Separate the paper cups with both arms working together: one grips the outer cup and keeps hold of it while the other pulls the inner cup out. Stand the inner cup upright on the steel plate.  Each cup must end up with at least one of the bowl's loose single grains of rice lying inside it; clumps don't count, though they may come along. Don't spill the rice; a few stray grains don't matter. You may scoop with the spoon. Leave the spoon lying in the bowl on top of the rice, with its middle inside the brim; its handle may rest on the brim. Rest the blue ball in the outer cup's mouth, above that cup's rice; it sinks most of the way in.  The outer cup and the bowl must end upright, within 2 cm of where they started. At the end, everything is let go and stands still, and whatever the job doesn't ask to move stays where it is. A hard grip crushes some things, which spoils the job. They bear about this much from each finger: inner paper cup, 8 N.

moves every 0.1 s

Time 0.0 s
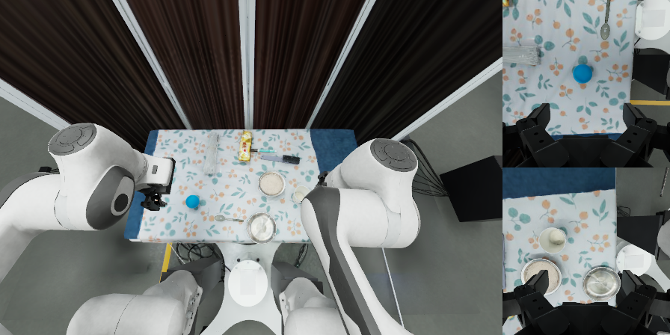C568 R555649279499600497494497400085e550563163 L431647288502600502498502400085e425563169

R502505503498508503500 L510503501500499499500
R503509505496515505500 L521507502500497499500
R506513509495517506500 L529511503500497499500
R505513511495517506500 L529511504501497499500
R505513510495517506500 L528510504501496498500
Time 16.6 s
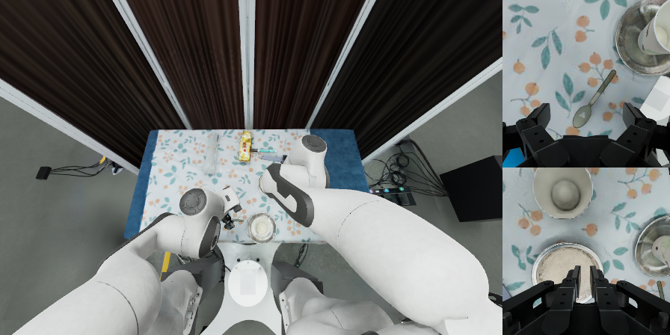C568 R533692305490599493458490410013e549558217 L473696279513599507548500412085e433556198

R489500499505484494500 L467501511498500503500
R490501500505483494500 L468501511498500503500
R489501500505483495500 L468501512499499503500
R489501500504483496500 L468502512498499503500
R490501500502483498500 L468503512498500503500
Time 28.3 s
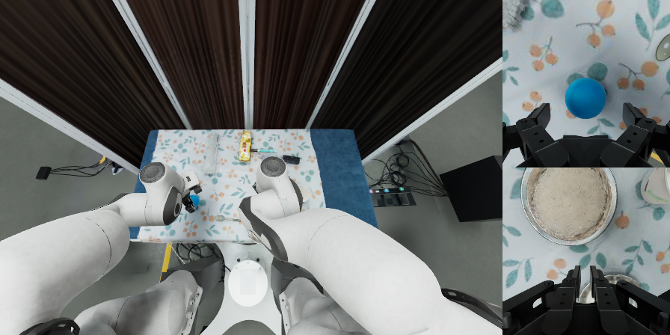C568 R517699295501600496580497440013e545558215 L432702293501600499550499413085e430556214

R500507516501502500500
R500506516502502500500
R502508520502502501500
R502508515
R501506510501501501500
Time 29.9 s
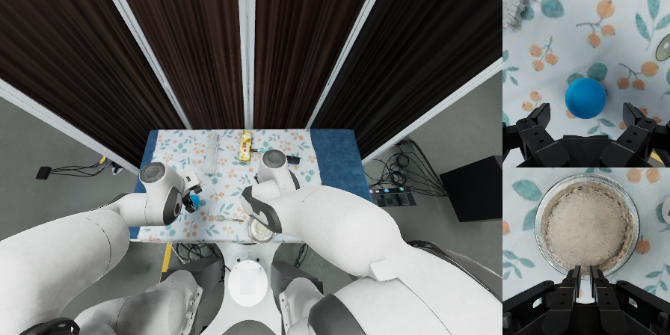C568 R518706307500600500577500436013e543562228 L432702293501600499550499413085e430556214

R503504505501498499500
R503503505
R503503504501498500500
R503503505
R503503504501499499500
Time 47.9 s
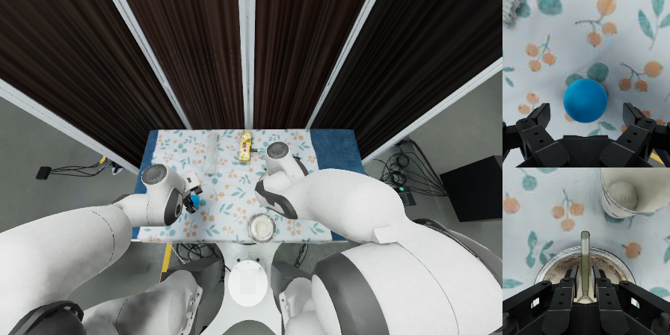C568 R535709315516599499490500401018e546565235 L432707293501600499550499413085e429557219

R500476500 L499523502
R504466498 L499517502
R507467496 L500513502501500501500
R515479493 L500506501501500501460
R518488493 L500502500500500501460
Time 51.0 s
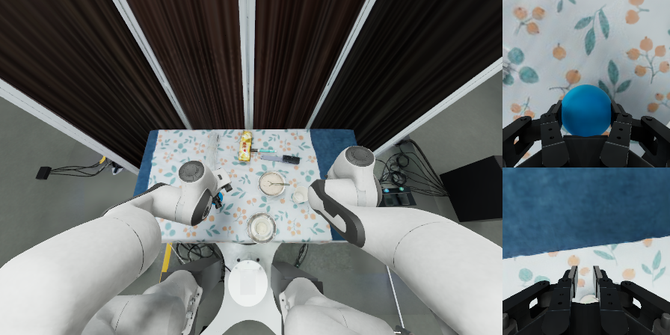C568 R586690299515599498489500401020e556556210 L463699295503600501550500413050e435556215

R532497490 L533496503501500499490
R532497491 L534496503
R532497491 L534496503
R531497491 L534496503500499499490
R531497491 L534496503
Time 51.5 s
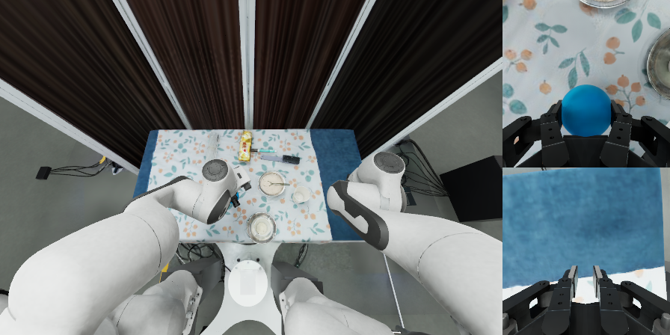C568 R601689294515599498489500401020e559556208 L480697295505600503550500413050e437557218

R532497491 L534497502
R531497492 L534496503500500500490
R529499493 L534496504501500499490
R516501497 L533496504
R504501500 L534497503
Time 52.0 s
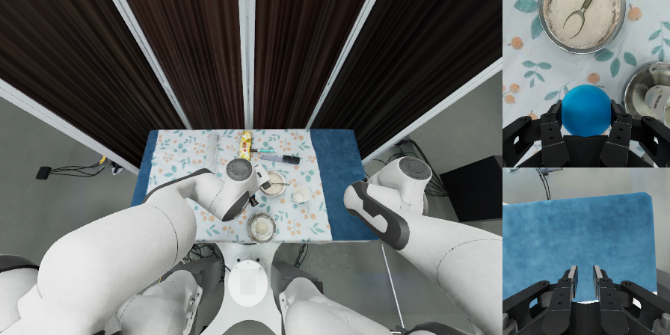C568 R615688290516599499490500401020e561557208 L499695296507600504550500413050e440559223

R498500502 L535496504500500499490
R499500500 L534495503
L533496503
L534496503501499500490
L535496504
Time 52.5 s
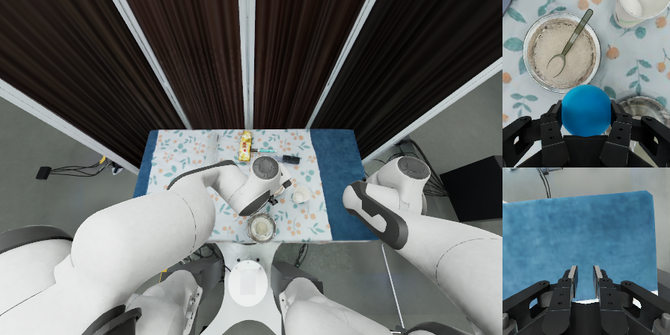C568 R615688290516599499490500401020e561557208 L518692297509600504550500414050e443561231

L533496504
L533496504500500500490
L534496505
L533497504501500499490
L534496504
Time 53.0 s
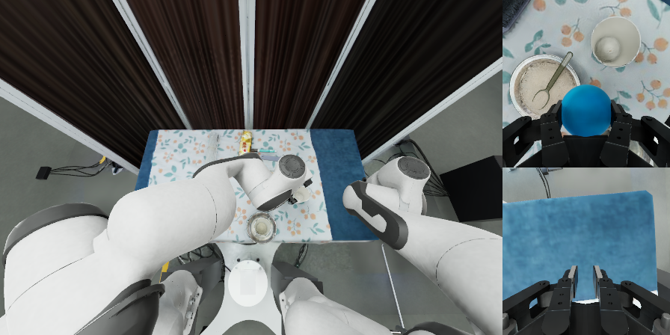C568 R615688290515599498490500401020e561557208 L536690297510599505550499413050e448566238

L533496504
L534496505501499500490
L534497506
L530499505
L519500504500500500490
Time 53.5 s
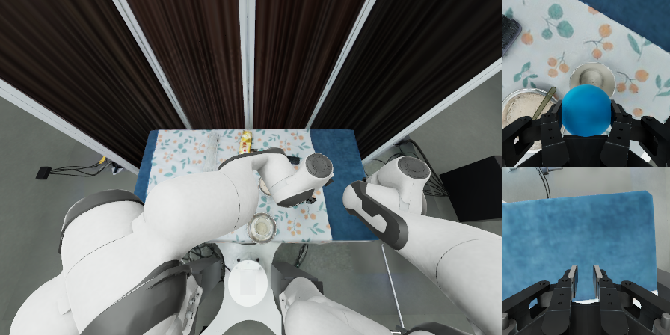C568 R615688290515599498490500401020e561557208 L553689298511599506550499413050e455571244

L513507504
L509512504
L512513503
L510509503501499499490
L506504504
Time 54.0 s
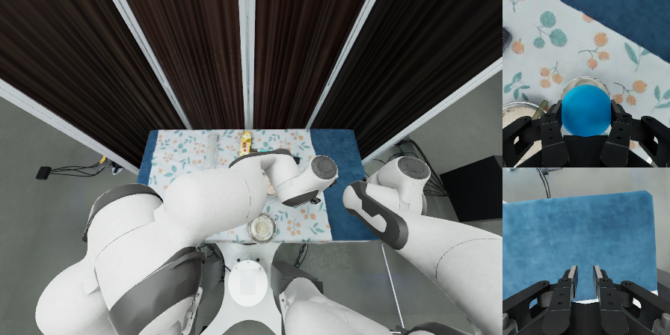C568 R615688290515599498490500401020e561557208 L557693298512599506550499414050e459575247

L503505503
L501507502
L501508503
L501507503
L501507502
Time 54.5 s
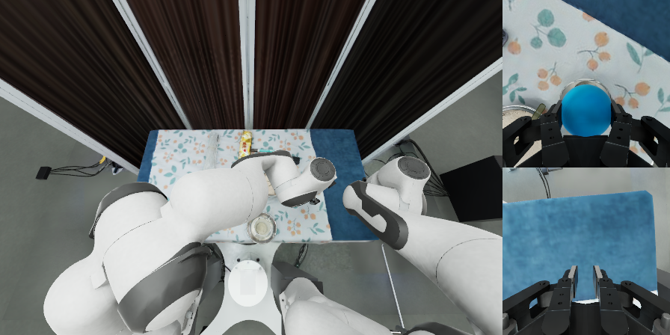C568 R615688290515599498490500401020e561557208 L558697298512599506550499414050e460576248

L501504502
L501502502
L501500503
L501500503
L501500503
L500500502
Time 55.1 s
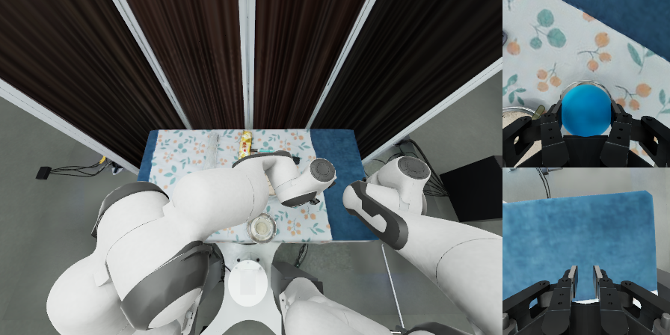C568 R615688290515599498490500401020e561557208 L558698299512599506550499414050e460577249

hold
hold
hold
L500500501500500500528
L500500501500500500528
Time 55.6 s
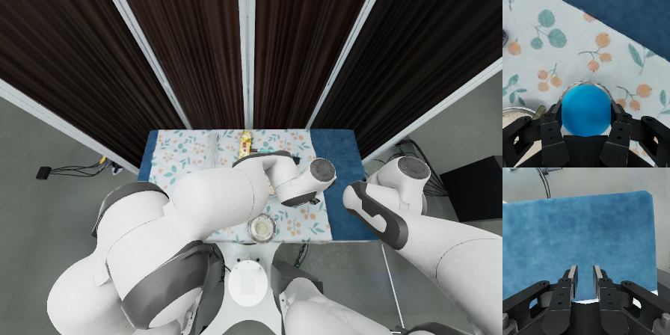C568 R615688290516599498490500401020e561557208 L558698299512599506551499414054e460577249

L500499500500500500528
L500499500500500500521
L500485499500500500511
L499471499
L491459497
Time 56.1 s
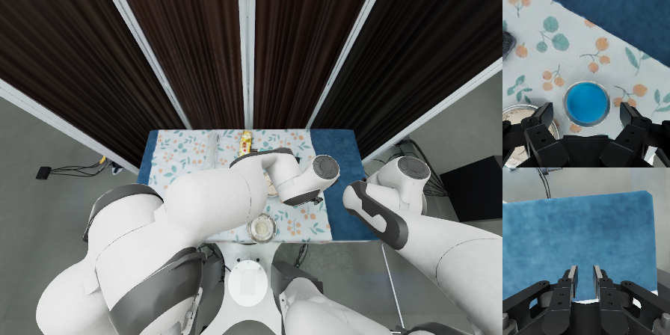C568 R615688290516599498490500401020e561557208 L558692299512599507551500414078e459575247

L483460494
L472468491
L466473489
L467478489
L472480490
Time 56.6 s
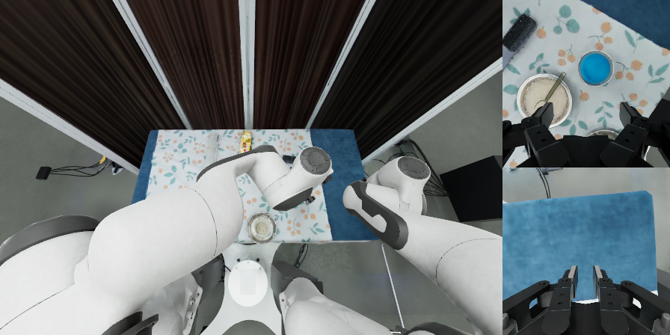C568 R615688290516599498490500401020e561557208 L544674296512599507551500414078e448563232

L486490493
L496498497
L502502499
hold
hold
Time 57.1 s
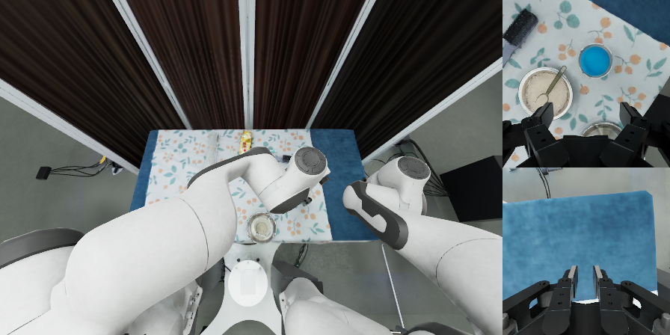C568 R615688290516599498490500401020e561557208 L541672295512599507551500414078e446561228

hold
hold
hold
hold
hold
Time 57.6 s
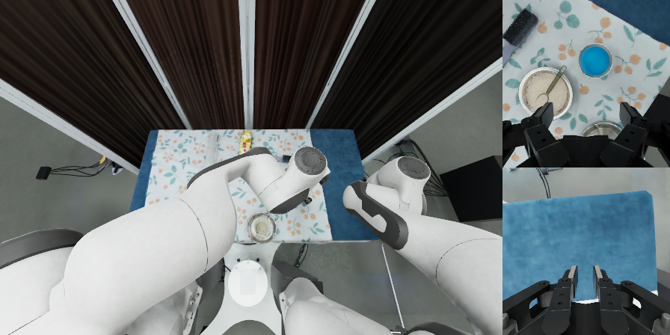C568 R615688290516599498490500401020e561557208 L541672294512599507551500414078e446561228

hold
hold
hold
hold
hold
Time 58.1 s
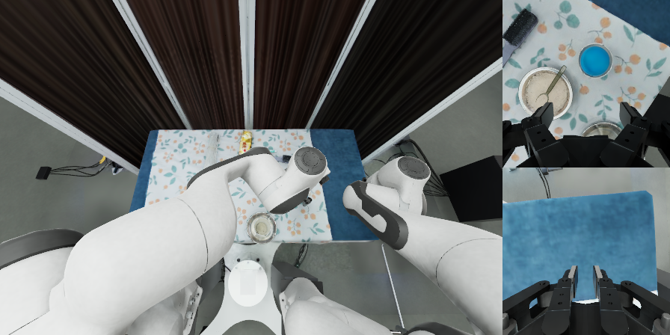C568 R615688290516599498490500401020e561557208 L541672294512599506551499414078e446561228

hold
hold
hold
hold
hold
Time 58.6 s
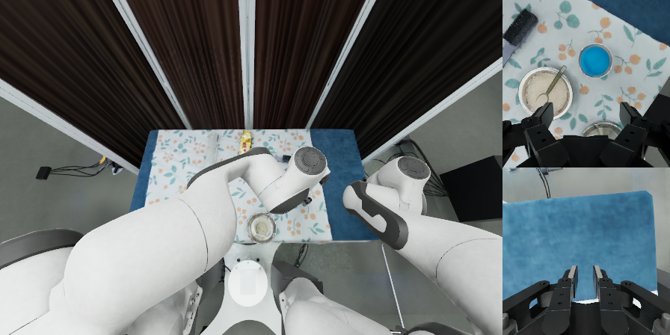C568 R615688290516599498490500401020e561557208 L541672294512599506551499414078e446561228

done
